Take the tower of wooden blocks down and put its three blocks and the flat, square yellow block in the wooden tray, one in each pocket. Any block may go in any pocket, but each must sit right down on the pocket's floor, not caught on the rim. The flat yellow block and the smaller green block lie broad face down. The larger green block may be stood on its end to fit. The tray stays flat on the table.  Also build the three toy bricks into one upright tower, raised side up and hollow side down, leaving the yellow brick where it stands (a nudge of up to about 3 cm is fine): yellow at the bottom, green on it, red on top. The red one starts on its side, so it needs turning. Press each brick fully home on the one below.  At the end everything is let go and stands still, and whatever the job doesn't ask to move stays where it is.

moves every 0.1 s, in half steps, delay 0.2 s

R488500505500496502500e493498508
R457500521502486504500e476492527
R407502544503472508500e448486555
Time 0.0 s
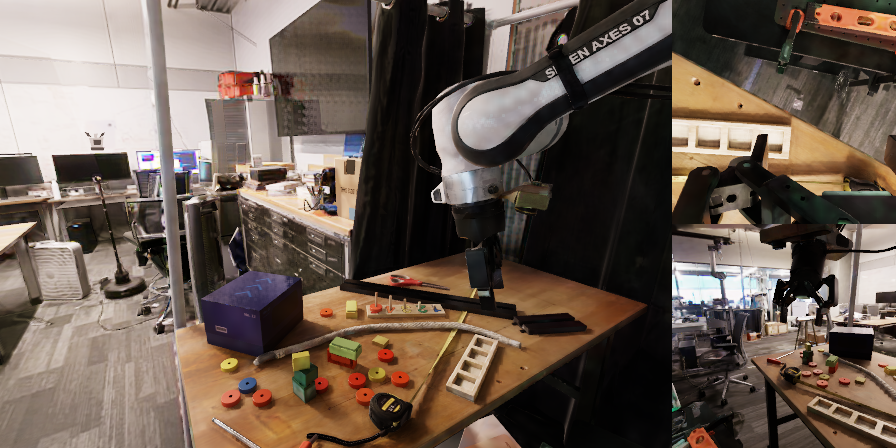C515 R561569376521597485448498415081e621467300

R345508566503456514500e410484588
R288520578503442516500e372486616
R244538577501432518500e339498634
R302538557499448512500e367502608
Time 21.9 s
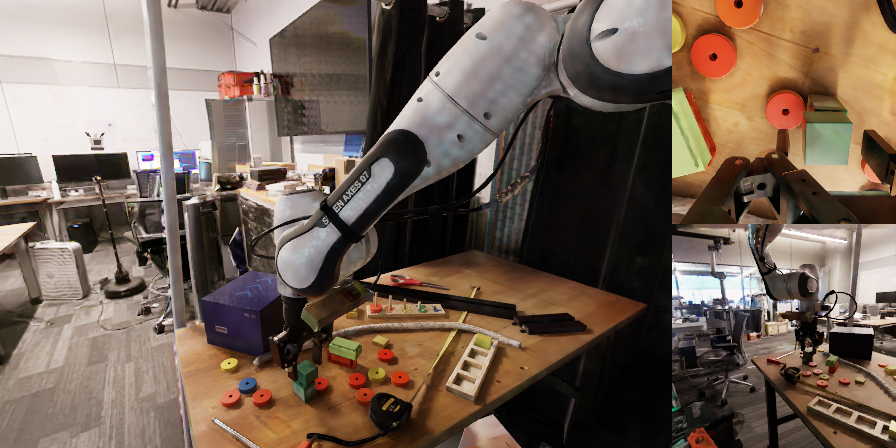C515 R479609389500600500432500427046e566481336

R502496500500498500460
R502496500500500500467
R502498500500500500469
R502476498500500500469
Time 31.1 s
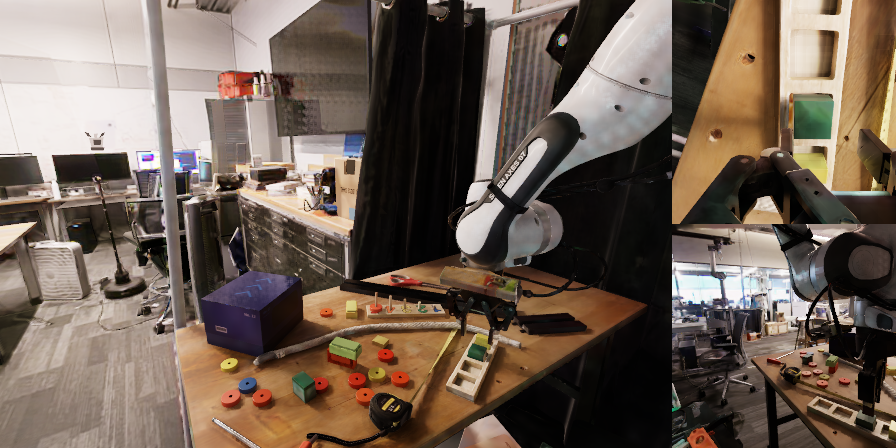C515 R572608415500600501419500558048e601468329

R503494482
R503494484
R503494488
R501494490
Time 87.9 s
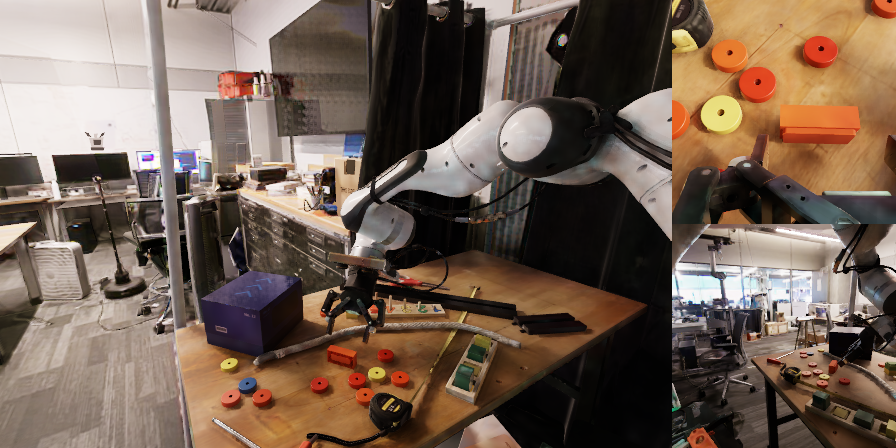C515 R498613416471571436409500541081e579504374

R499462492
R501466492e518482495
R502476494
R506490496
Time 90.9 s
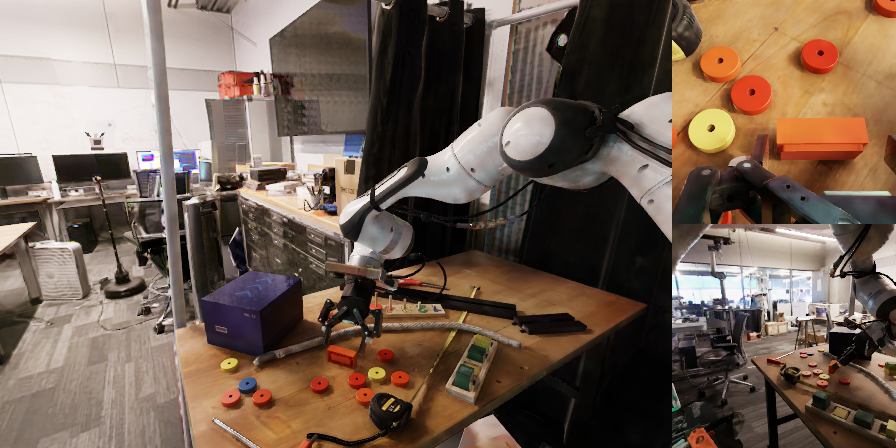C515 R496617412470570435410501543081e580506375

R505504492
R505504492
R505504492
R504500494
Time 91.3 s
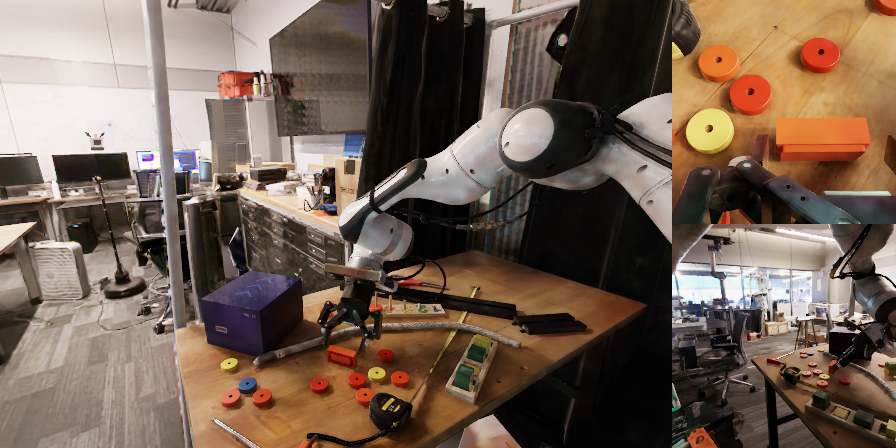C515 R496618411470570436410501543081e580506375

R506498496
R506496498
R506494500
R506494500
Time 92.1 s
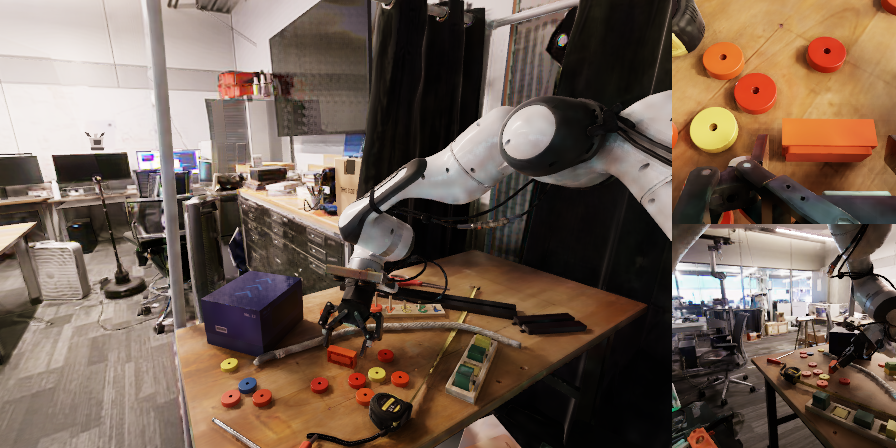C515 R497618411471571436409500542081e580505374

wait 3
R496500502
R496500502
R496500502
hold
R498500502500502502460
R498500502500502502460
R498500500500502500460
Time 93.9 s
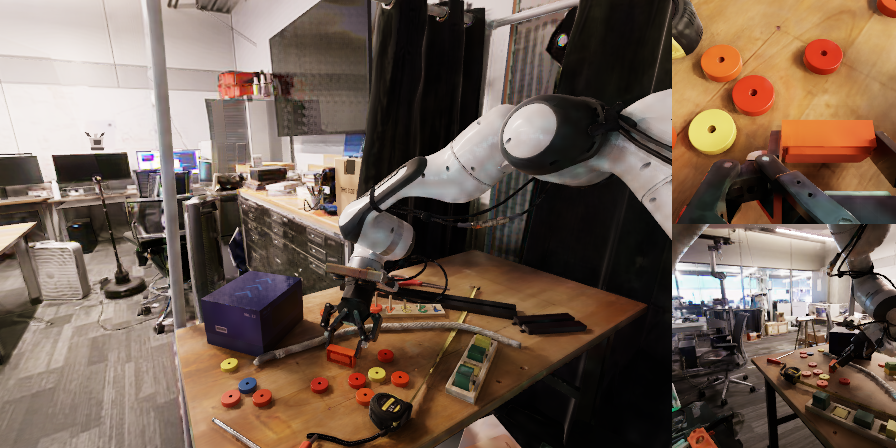C515 R496615412469571437410499543064e580502373

R507378488
R509406489494502496490
R511440487494502496490
R511472487492502495490
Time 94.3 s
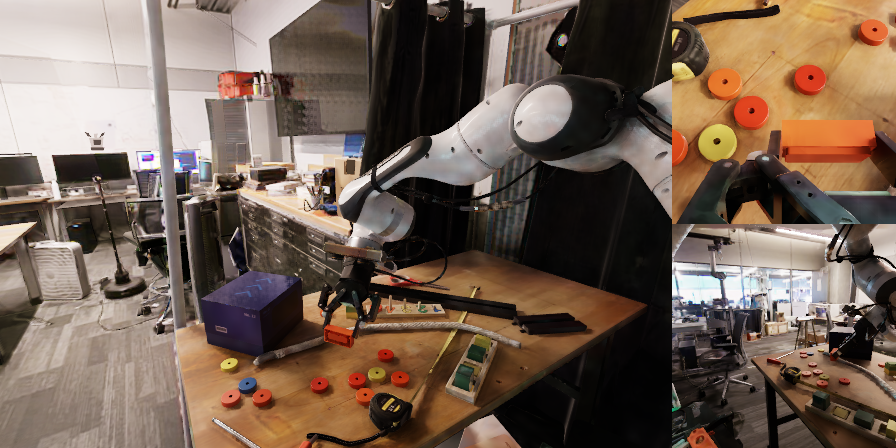C515 R495602413469572438409497542064e581498370

R509490487492502495490
R509494487492502497490
R507492490492502497490
R504490494494502498490
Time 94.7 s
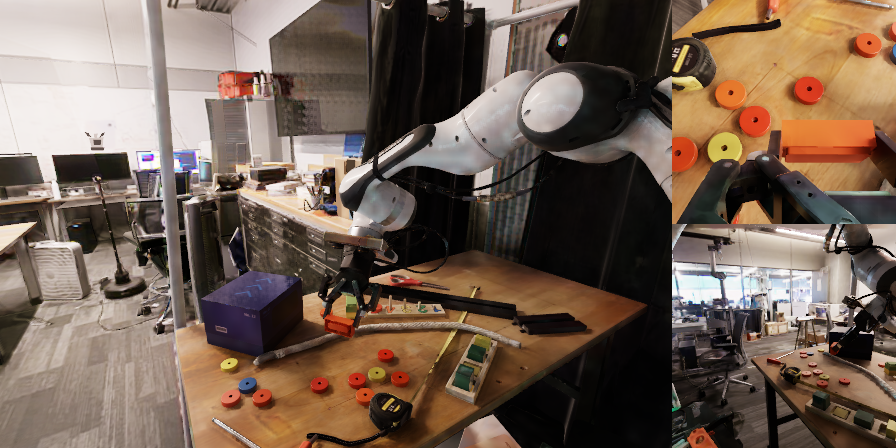C515 R496599412470572438409498542064e582496369

R502490496
R500494500
hold
hold
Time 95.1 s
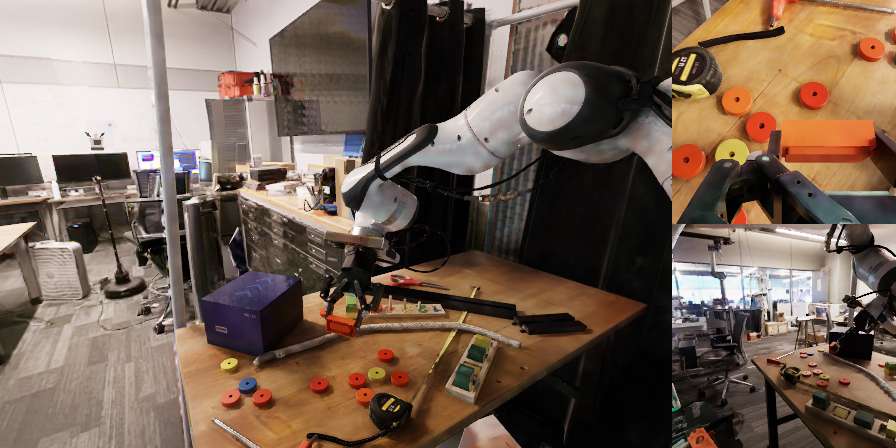C515 R497598411470570436410500543064e583496369

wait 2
Re498500500
R500500506502498502490e498500500
R497500508504496506490e498500500
R497500510507492511490e498500500
R495502514509488517490e498500500
R495504518513486523490e498500498
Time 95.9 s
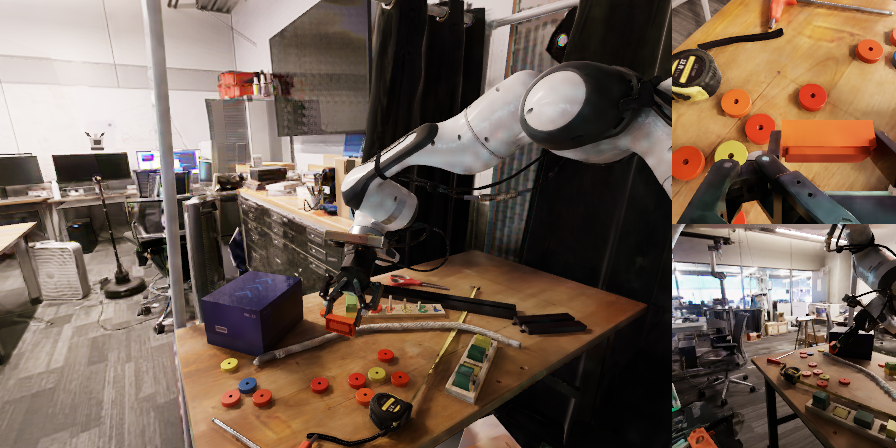C515 R496598411469571436409499542064e583496369

R493506522514484527490e498500498
R490508527518484531490e498498498
R488510531522482535490e496498498
R486510535526480538490e496498496
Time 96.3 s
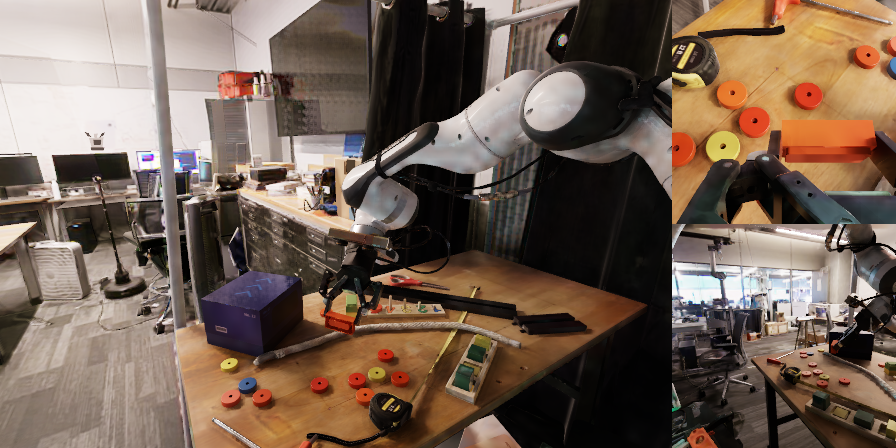C515 R496597413467570437407488535064e583496369

R486510537528478538490e494498496
R485512539531478540490e494496494
R485512541533476540490e492496493
R487512543537474543490e492496493
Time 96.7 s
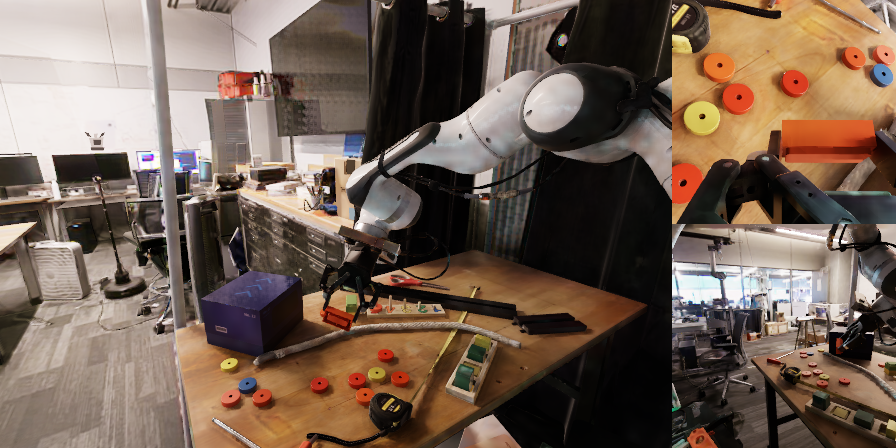C515 R495597418461570441408468523064e584496369

R489512545539472543490e493494491
R491510548543472543490e493494491
R493510550545472541490e493492489
R495510552549472541490e495492490
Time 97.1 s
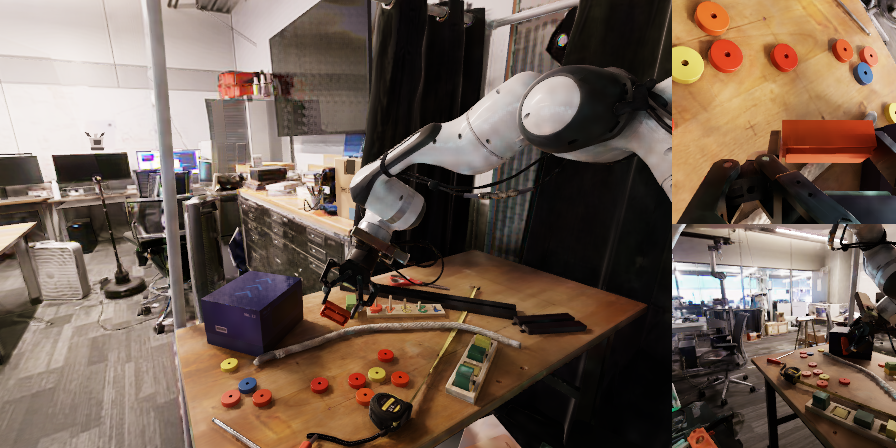C515 R493597424453570446415447504064e583496369

R499510552552470539490e495490490
R501510552554470540490e495490490
R505508552556470538490e495490488
R507508553556470536490e493488488
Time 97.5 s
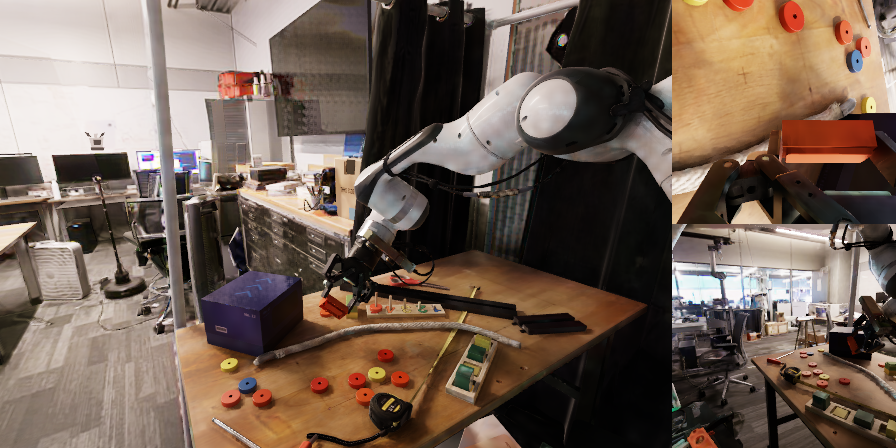C515 R492597433445571455432431476064e583496369

R511508553558470532490e493488486
R512508555560472530490e495488486
R514508555560472528490e495488486
R517508553561472524490e495488486
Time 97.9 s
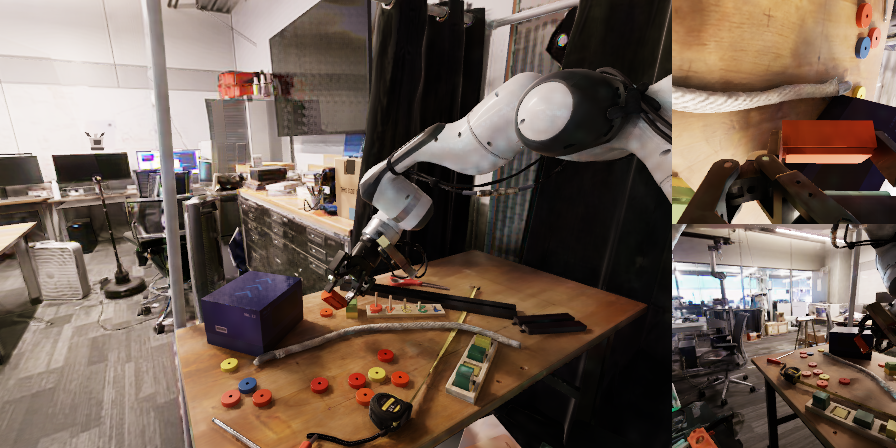C515 R492596440439571464447430452064e583496369

R519508551561472522490e495488486
R521508551561474520490e495486486
R523506550561474518490e495486486
R525506548559476514490e497486486
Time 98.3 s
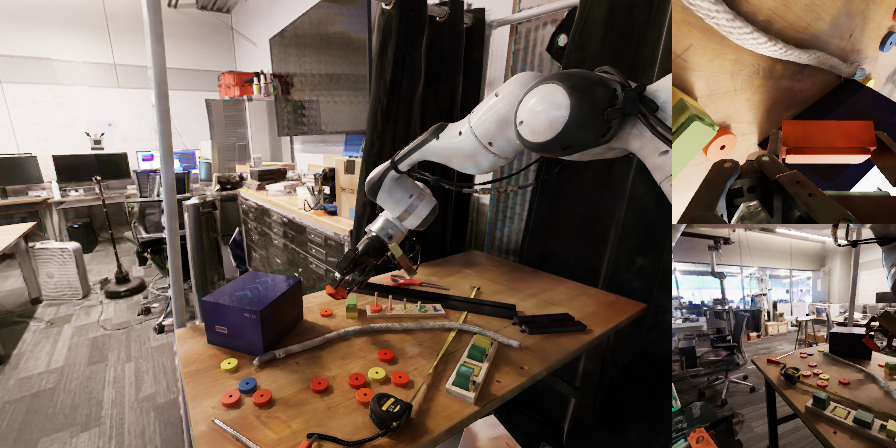C515 R494596449434570474465440428064e583495369

R527506546559476512490e497486486
R527506544557478510490e495486486
R527506542554480508490e495488486
R528506538552482505490e495488488
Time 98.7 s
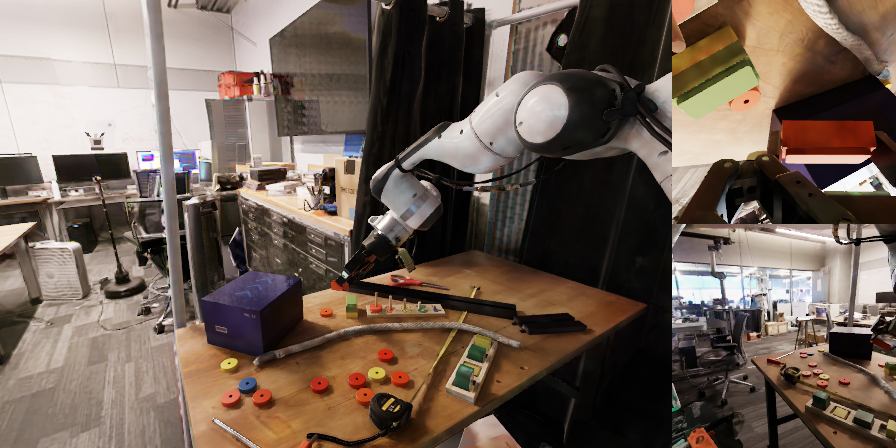C515 R497595456430570484479459411064e583495368

R526506536548482503490e495488488
R526506532546484501490e495488488
R526506528542486501490e495490488
R525506524538488500490e495490488
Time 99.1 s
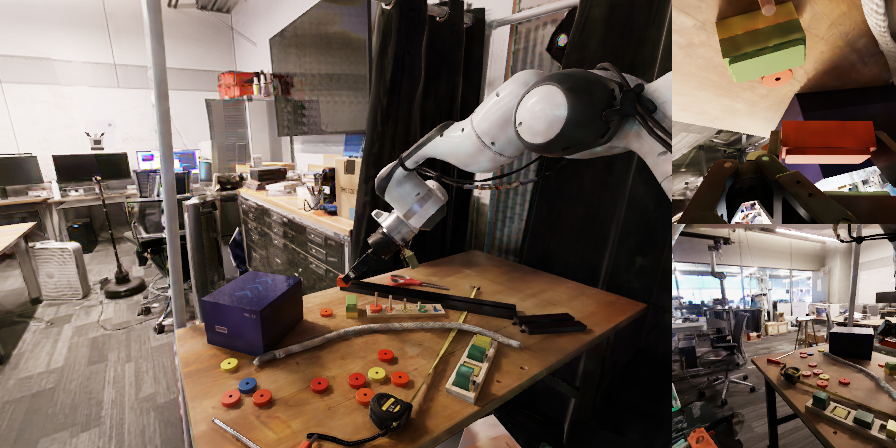C515 R499594462429570492489478403064e583495368

R523508520534490498490e495490488
R521508515528492498490e497490490
R519510511524494498490e497490490
R516510507520496497490e497492490
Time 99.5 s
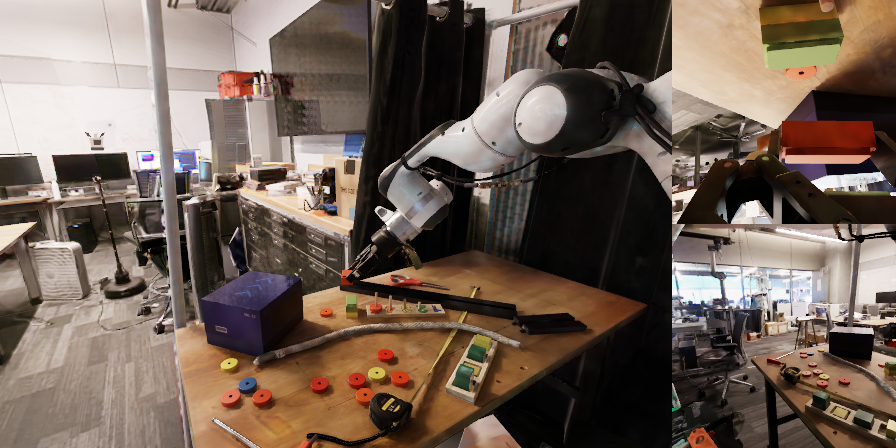C515 R501594466428569498496492400064e583494368

R516510505516498497490e495492490
R514510501512500497490
R512510499510500497490
R512510499510500497490
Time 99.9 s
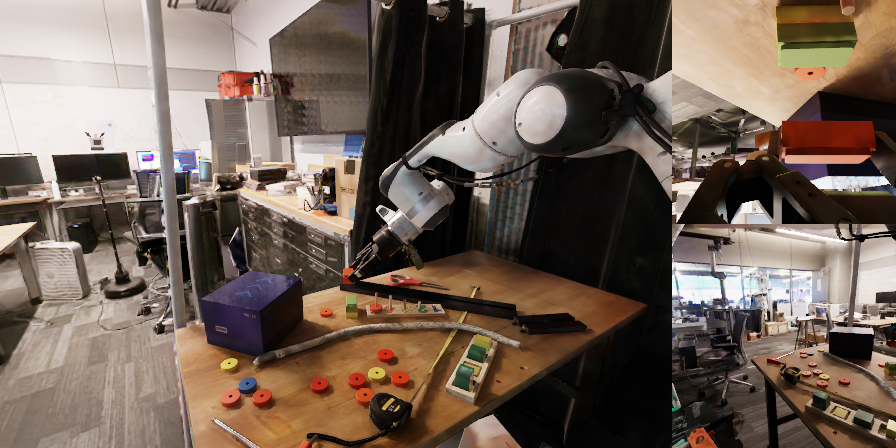C515 R502593467428569499498496400064e583494367

R510510499508500497490
R510510499506502496490
R506506498
R504502498
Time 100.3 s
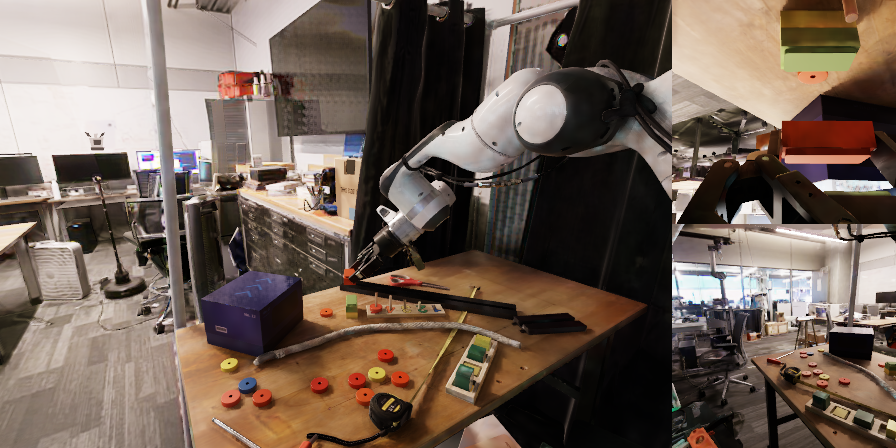C515 R503595467429570501497499400064e582494367

hold
hold
hold
hold
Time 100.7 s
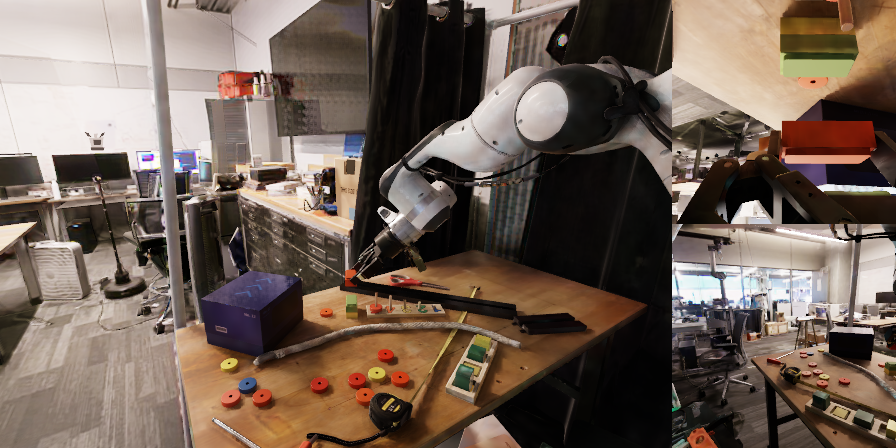C515 R503595466429570502497500400064e582493366

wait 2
R498522500500500498490
R498538500
R498544500
R496548504
R494546506
R493542508
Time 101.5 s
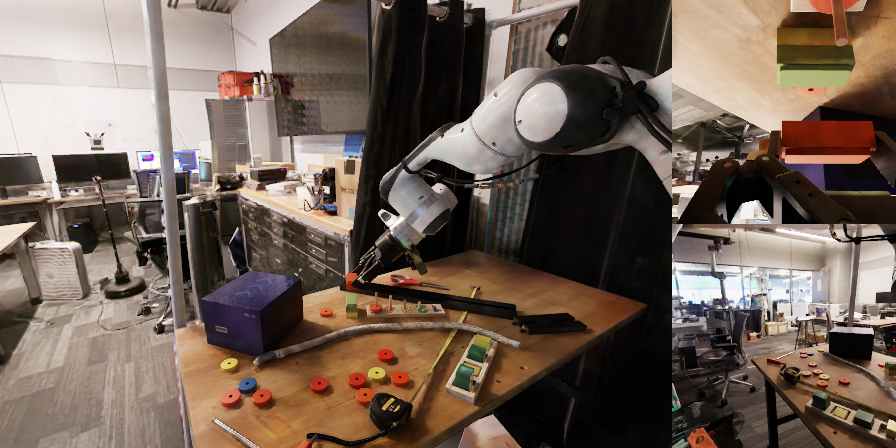C515 R504599465430571502497500400064e582494367

R491534509
R491530509
R489528511
R489526511
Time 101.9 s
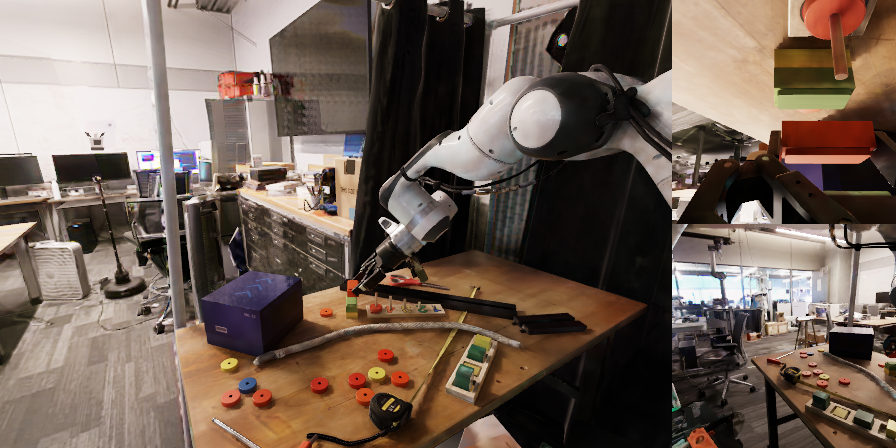C515 R505603465430571502497500400064e581495368

R489526511
R489526511
R487520513
R487516513
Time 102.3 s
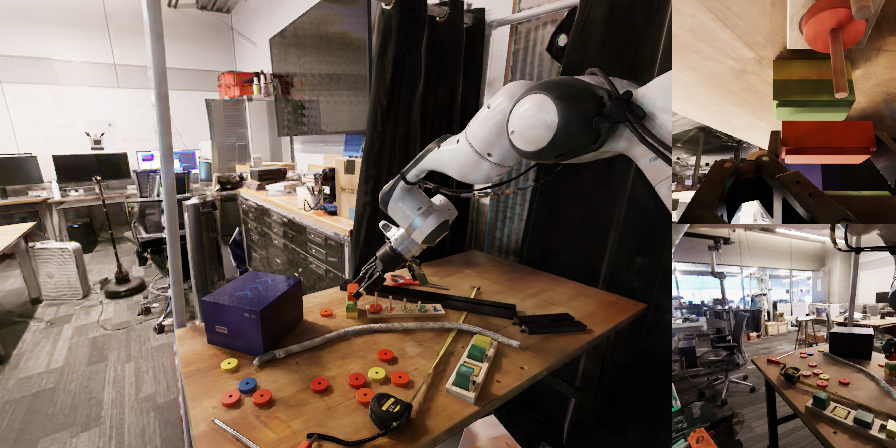C515 R505605465430571502497500400064e581496368

R487512513
R487508513
R489508515
R489508515
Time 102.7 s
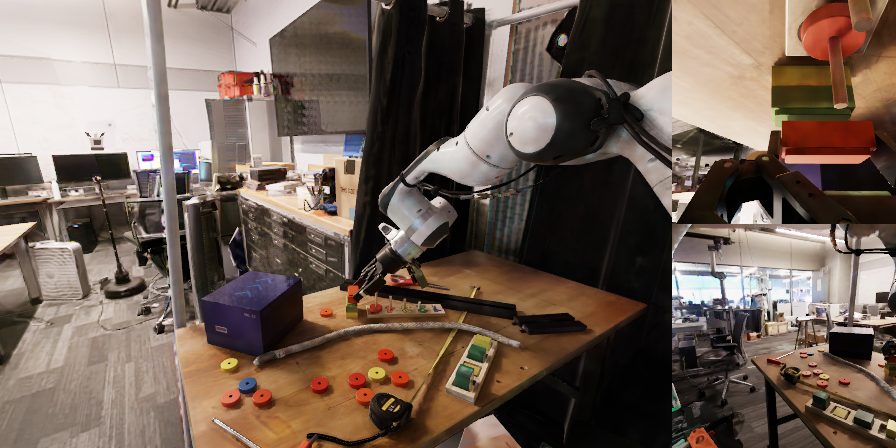C515 R504606465430572502497500400064e580497369

R489508513
R491506511
R495504510
R500500506
R502498504
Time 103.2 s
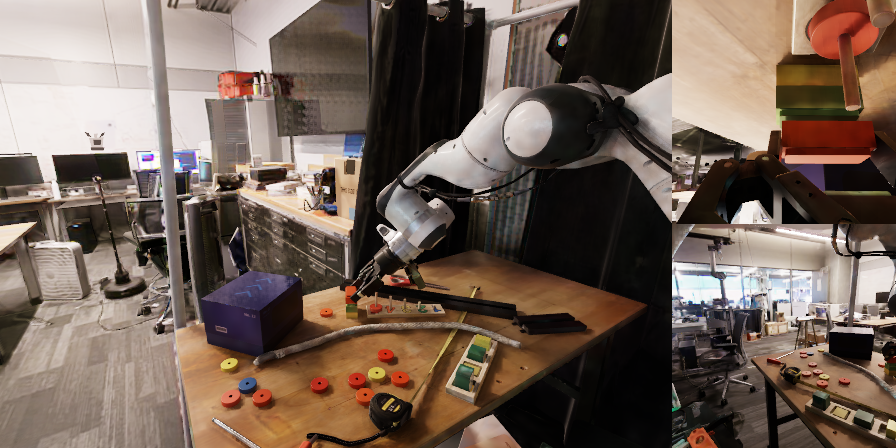C515 R503608466430571502497500400064e580498370

hold
R502498496
R500498494
R500498494
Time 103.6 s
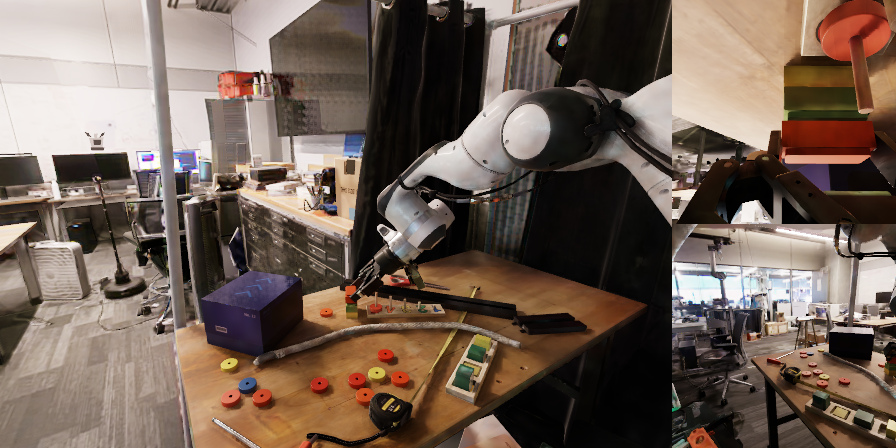C515 R503608467429571503497501400064e580499370

R500498494
R502498496
R502498496
R502498496
R502500496500498498490
R502502496
R502504496
R502504496
R502504496
R502504496
R502504496
R502504496
R502504496
R502504496
R502504496
R500502498
R500502498
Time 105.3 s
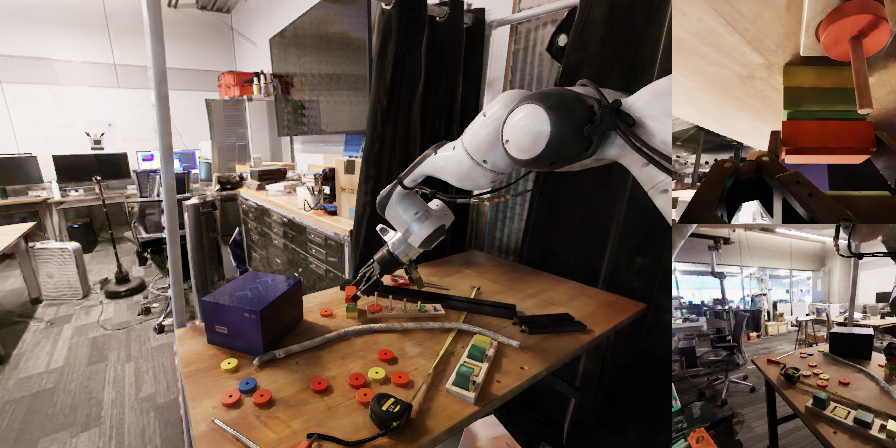C515 R503608467430571502497501400064e580499370

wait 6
R500502500
R500504500
hold
R500504500
R500504502
R500506502
R500508502
R500512502
R500516502
R500518502
R500522502
R500524502
R500528502
R500530502
R500532502
R500532502
R500530502
R500530502
R500530502
R500530502
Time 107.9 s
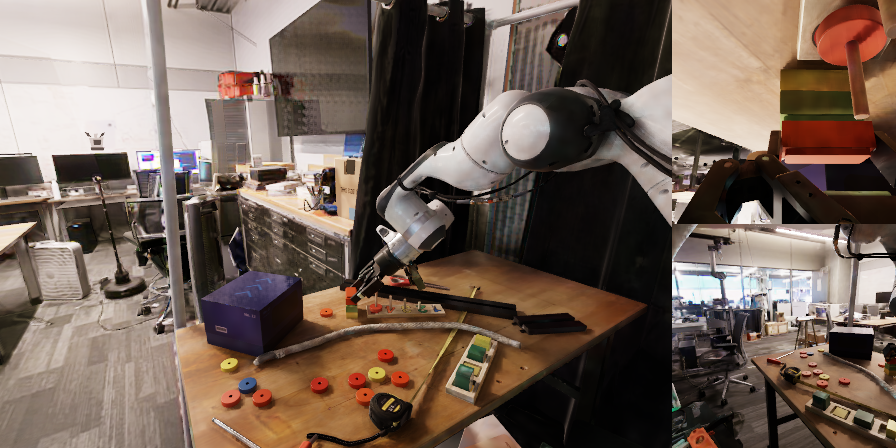C515 R503608466430571502498501400064e580499370

R500530500
R500530500
R500530500
R500530500
R500530500
R500530500
R500530500
R500530500
R500532500
R502532502500502498490
R502534502
R502536500
R502536500
R500536500
R500534500
R500528502
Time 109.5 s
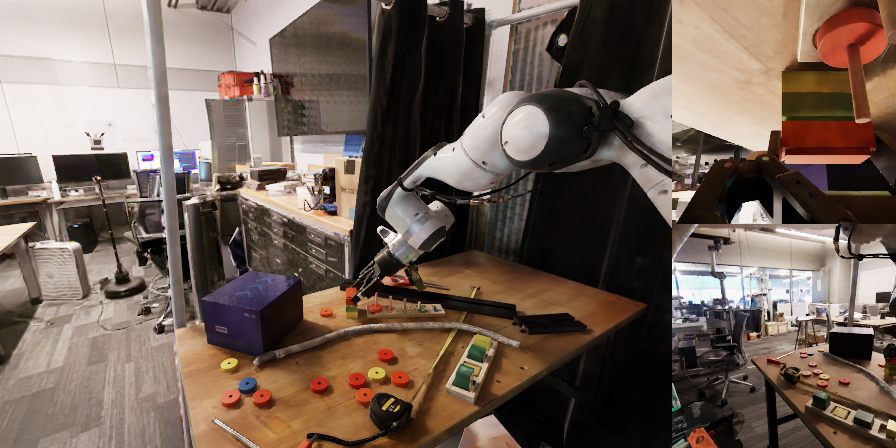C515 R503610466430571502497500400064e580499371

R500526502
R500526502
R500526502
R500526502
R500526502
R500526502
R500526502
R500526502
R500526502
R500514502500500498518
R500500502500500498518
R510474503500500498518
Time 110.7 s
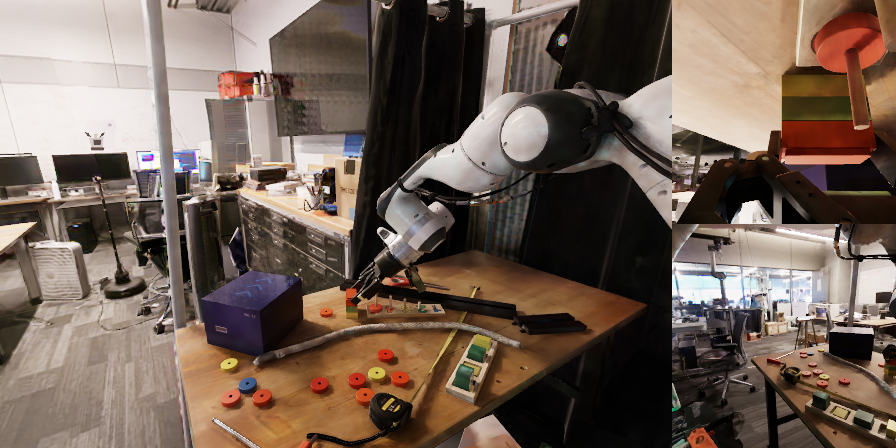C515 R503610466430571502497500400064e580500371

R520446503500500498512
R534402502
R544366499
R536382494
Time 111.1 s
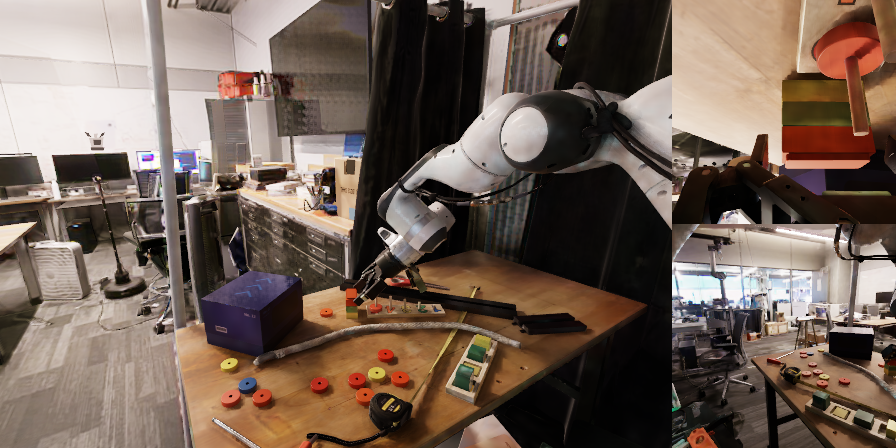C515 R505608467431572502498500400081e581498370

R527414488
R515454481
R509480481
R507488484
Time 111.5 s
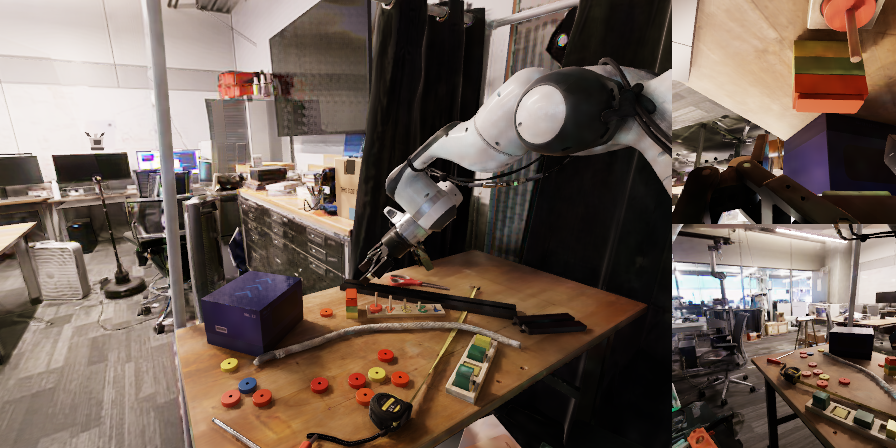C515 R509595468430572503498502400081e583493366

R505484486
R503478490
R502478494
R500484496
